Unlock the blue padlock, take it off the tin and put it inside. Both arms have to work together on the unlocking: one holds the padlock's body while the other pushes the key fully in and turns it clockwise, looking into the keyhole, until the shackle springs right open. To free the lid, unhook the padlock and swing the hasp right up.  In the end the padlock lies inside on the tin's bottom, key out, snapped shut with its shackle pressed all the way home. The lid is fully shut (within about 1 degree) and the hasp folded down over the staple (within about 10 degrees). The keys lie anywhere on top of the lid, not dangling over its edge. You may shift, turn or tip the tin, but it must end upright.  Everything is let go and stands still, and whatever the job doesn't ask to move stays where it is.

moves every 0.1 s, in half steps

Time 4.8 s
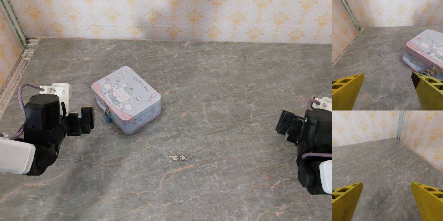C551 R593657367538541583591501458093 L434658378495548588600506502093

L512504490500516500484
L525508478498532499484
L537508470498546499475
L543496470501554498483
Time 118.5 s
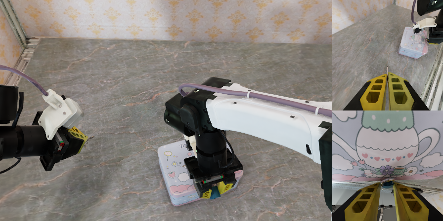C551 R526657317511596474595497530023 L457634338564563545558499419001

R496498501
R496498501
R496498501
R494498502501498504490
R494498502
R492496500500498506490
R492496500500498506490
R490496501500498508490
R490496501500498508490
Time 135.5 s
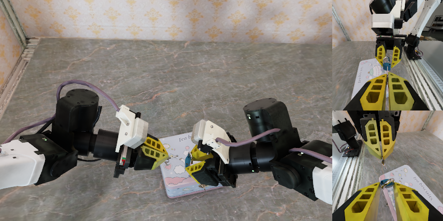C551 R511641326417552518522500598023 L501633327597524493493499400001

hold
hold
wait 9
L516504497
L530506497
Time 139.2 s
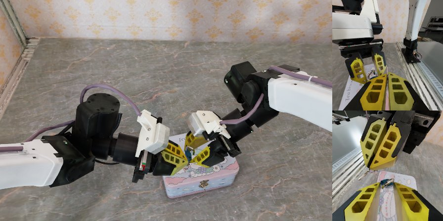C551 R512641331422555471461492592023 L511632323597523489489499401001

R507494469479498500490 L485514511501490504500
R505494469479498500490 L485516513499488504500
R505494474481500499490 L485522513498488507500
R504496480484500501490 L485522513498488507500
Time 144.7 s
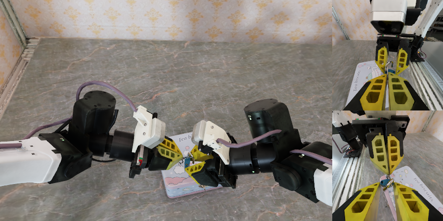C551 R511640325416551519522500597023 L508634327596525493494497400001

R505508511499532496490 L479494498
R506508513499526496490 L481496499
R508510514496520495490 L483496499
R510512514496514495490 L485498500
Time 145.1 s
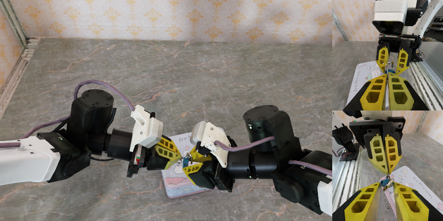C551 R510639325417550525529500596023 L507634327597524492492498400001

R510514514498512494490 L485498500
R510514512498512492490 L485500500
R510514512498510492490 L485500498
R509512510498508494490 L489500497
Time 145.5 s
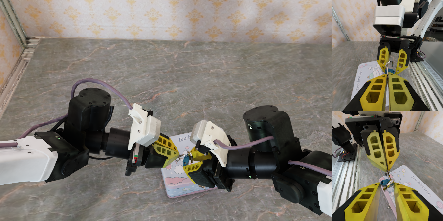C551 R510639326418551527532500595023 L506633328597524493493499400001

R508510506498506494490 L492504494
R507510504499504496490 L496510493
R505510503 L498510492
R504508499 L498508492
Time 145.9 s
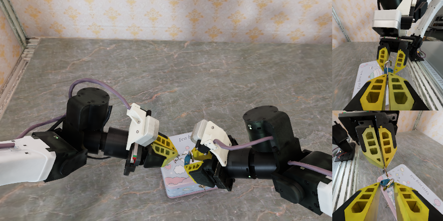C551 R511640327419552529534499594023 L506633328597525493493500400001

R504506499 L498506494
R502504499 L499504496
R501504498
R501504498
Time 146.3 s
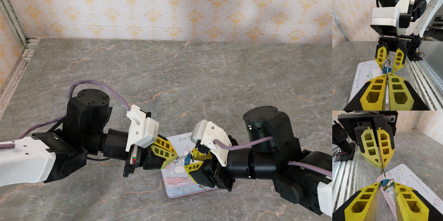C551 R511640327420552529534500594023 L505634327597525492492499400001

R501504498
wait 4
L508500500
L516500499
L523500499
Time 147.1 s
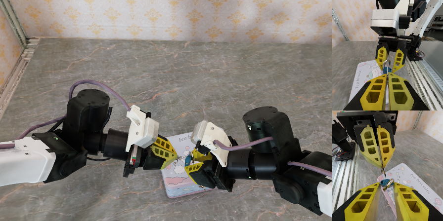C551 R511641327420552529534500594023 L506634327597525492492499400001

L528498502
L530498508
L531494513502494499500
L526490517504492499500
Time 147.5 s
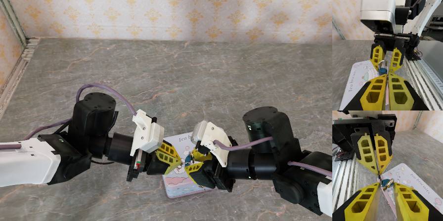C551 R511641327420552529534500594023 L508636325596526489490497401001

L524484518505492496500
R498496501 L522482516505492496500
R498496501 L521482513505494496500
R498496501 L520482511505494496500
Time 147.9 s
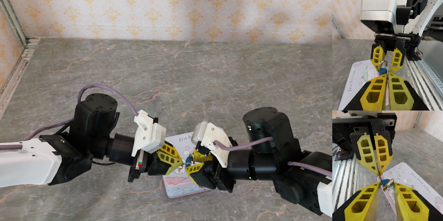C551 R512641326420553529534501594023 L508636325596527490491496400001

R497494503 L519480509505494496500
R497494503 L517480507507494496500
R497494503 L517480507507496496500
R497494503502488501490 L517480507506496494500
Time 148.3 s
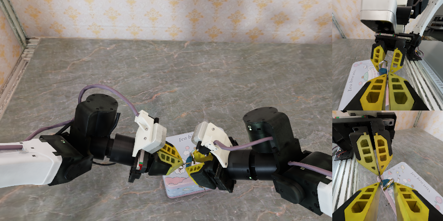C551 R512641327420553529534501594023 L508636325596527491492496400001

R498494501502476501490 L516480506506496494500
R498492499501462502490 L516480506506496494500
R498486499502458501490 L513482509505496496500
R497482497503454503490 L510486512503494497500
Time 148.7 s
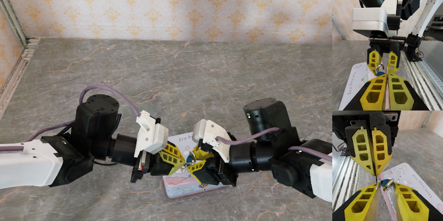C551 R512642328417554517521501598023 L509635325596526491492498400001

R497486490503452503490 L507488510
R498488486501450504490 L506488506
R499488484501450502490 L504490505
R502488480499450502490 L502494501
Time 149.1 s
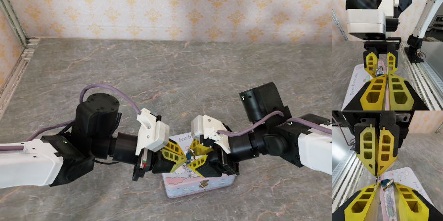C551 R512642329415553500500499600023 L510634326597525493494498400001

R504490478497450503490
R506492477495450504490
R508494472492452502490
R510494470490452501490
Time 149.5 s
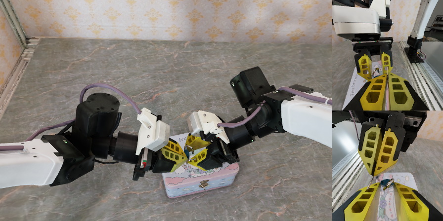C551 R511641331417554483477495597023 L510634326597525493494498400001

R513494467488454502490
R513492467488466502490 L498500501
R514492464485480500490
R514488464484490501490 L496500499
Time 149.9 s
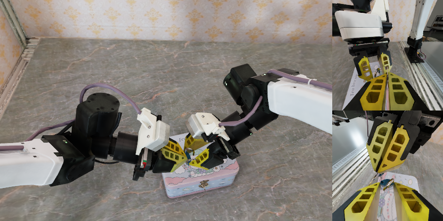C551 R512642330421555471462494592023 L510634326597525493494498400001

R511486474484494501490 L492500500
R508486479484498501490 L490502501
R507486481484498501490 L487502500
R506490484483500499490 L489502497
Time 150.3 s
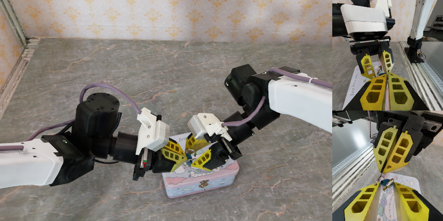C551 R512641329421553469460494592023 L510633326597525494494499400001

R506494484485500498490 L489502497
R504500486487500498490 L490504495
R503500489491500497490 L490506495
R502502493 L490506495
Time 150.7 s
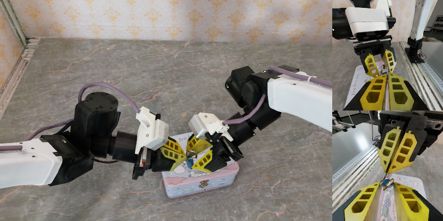C551 R513640327422552466460500592023 L510633326597524494494499400001

L492506494
L493510492
L495512491
L496512493
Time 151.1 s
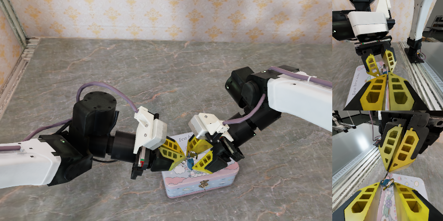C551 R513640326422552465460501592023 L509633326597524493493499400001

L496510495
L498506499
hold
hold
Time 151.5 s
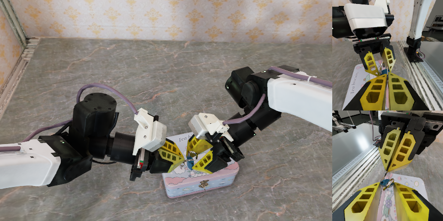C551 R513640326422552465460501592023 L509634325597525493493498400001

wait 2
R499500502502514499490 L496500501
R498500501502530499490 L490500501
R498500499502542501490 L486498502
R495492504505548503490 L486496502
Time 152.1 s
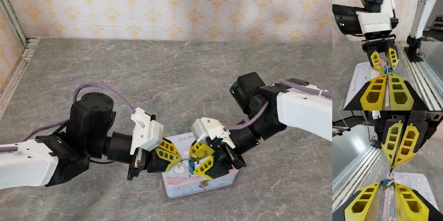C551 R514641324418552474472504596023 L507634326597525493494498400001

R491490517509550502490 L490498501
R488494522508552500490 L492500500
R489496524508554500490 L496502499
R489494526509556502490 L496502501
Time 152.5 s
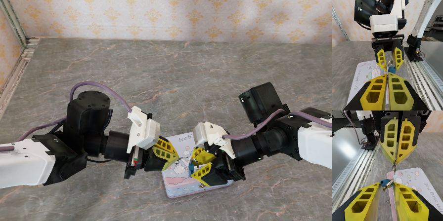C551 R513642323416554492494505600023 L506633326597525493494498400001

R488490531511556503490
R489488533511558503490 L499500502
R492484536514560504490 L499500502
R495482537514560504490 L499500504
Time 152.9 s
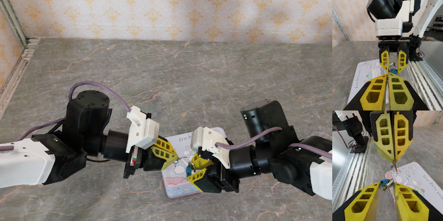C551 R512643322418556511517506598023 L505634327597525493493498400001

R497480539514548506490 L499500504
R500480540515534508490
R501480537515524508490
R500482529517516507490
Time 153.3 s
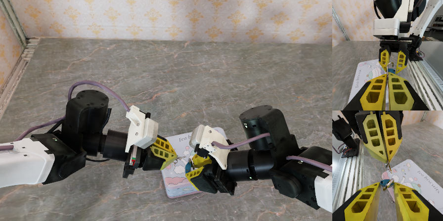C551 R512643324420557521530506595023 L505634327597525493493498400001

R499480525517512507490 L507500502
R498480521517510507490 L511498503
R497478518517508507490 L518498503
R494478516515504508490 L524498503
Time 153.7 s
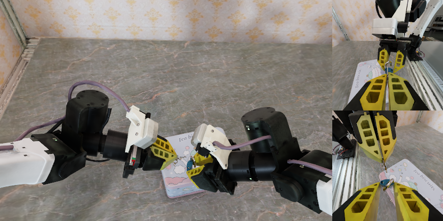C551 R512643325421556526534504594023 L505634327597525493493498400001

R493482512512502507490 L526498505
R495488510507500504490 L530494508
R497494505 L531488513
L532486517505494496500
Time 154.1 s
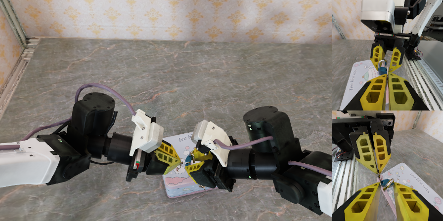C551 R512641327420553529535500594023 L507635325596526490490496401001

L529484518505494496500
L523484520505494496500
L520484519505494496500
R497500497 L520484519505494496500
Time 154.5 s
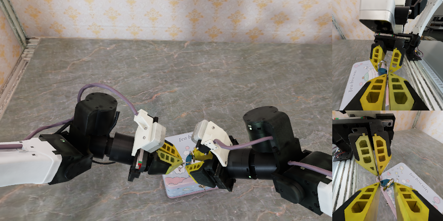C551 R512641327421553530535500594023 L508636325596526490491497400001

R497500497 L520484517505494496500
R497498497 L520482517505494496500
R496498495 L519482515505494496500
R493498492 L516482512505496496500
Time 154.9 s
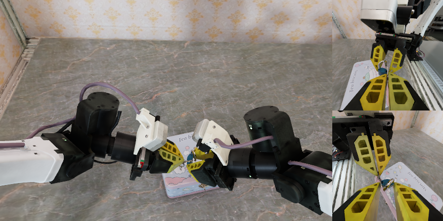C551 R513641328422553532537499593023 L509636326596527492492496400001

R493496490499494502490 L514482510506498494500
R491496490499494502490 L513480509506498494500
R490496488499492502490 L513480509506498494500
R490496488499492502490 L513480509506498494500
R490496488499492502490 L505480509506498494500
R490496488499492502490 L496480507506498494500
R490496488499492502490 L496480507506498494500
R490496488499492502490 L490480507507498496500
R491496490499494502490 L487478504508500498500
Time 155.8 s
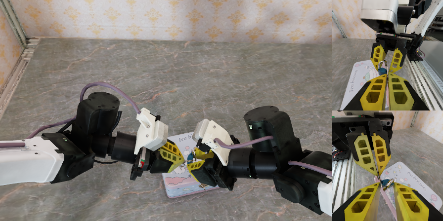C551 R513641328422553532537499593023 L509636326596527492493495400001

R491496490499494502490 L485478505506500498500
R493496492499494502490 L483478507508500506500
R496498495 L483476512508498514500
L481476514511498522500
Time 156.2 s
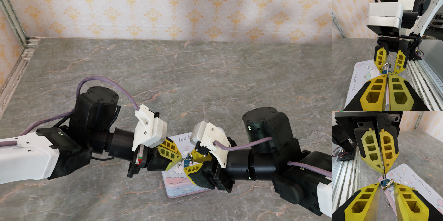C551 R511640326419552527532501595023 L508633326595530491492497400001

R506502506 L480486508507498529500
R510506512501506496490 L480502502504498526500
R510508512501508496490 L482506501503496518500
R509508510501506496490 L484506501503496510500
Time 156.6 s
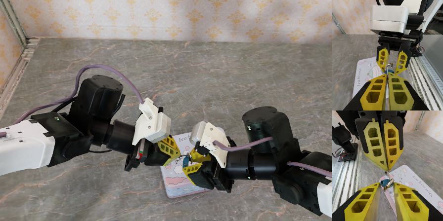C551 R510640326418551527532501595023 L507632327591540491492497400001

R509508508499506496490 L485502500504498505500
R509508508499506496490 L489498499
R506506506501506496490 L489496499
R506504506 L492496500
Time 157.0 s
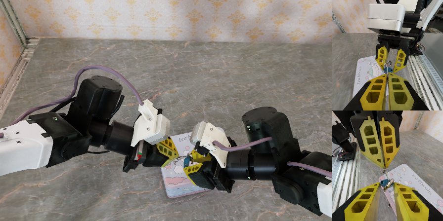C551 R511640326419552528533500594023 L506632327591541492492498400001

R504502505 L494496502
hold
hold
hold
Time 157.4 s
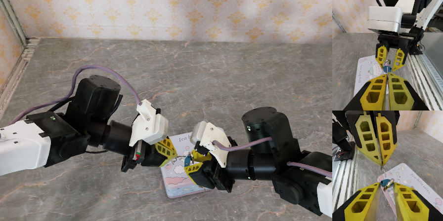C551 R511641326420553529534500594023 L505632327591542492492499400001

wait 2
L506498500
L513498500
L515498500
L519500501
L523504499
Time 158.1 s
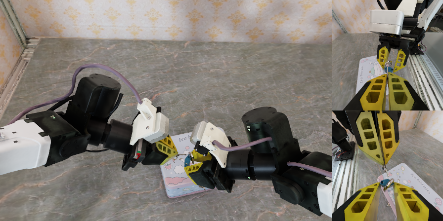C551 R511641326420553529534500594023 L506632327591542494493500400001

L524506497
L525506501
L527508500
L523506501
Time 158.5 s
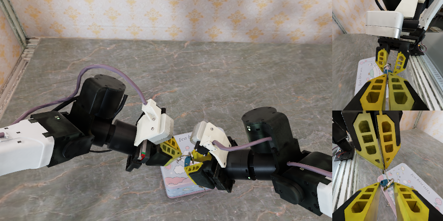C551 R511641326420553529534500594023 L508632327590542493493500400001

L521506500
L518504497
L517504493
L515504487
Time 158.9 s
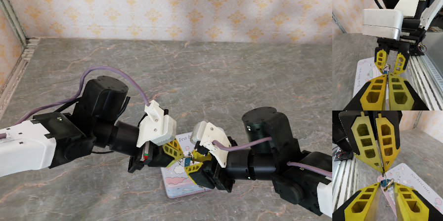C551 R511641327420553529534500594023 L509632326590543494493500400001

L514504485
L512504486
L510502486
L509502487
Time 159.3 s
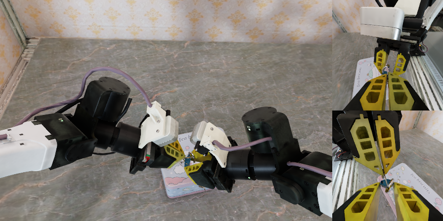C551 R511641327420553529534500594023 L509632326590544495494500400001

L509502487
L509502487
L509502487
L507502488
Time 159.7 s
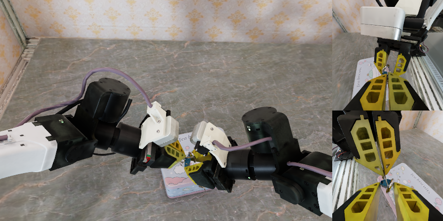C551 R511641326420553529534500594023 L509633326590543496495500400001

L507500488
L504500486
L505500488
L500500500500500500500
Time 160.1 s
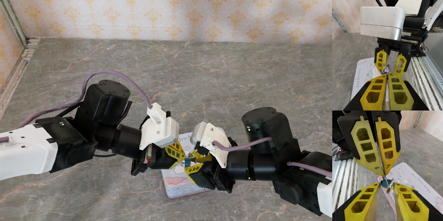C551 R511641326420553529534500594023 L510633326590542496496500400001

R498496501
R499496502
R499496502
R499496502
R499496502 L501500502
R499496502 L501500504500502500500
R499496502501506502490 L500500506498504499500
R499496502501512502490 L500500508
R499498502501518502490 L502500508
R499498504502522501490 L502502508
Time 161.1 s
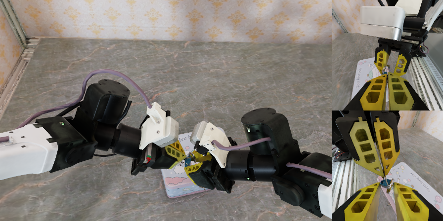C551 R511641326422554531538501593023 L510633326591542496495500400000

R499500504502524501490 L502502508
R499498504503524503490 L502502508
R498496507503526503490 L503500510
R498496507503526503490 L505500509
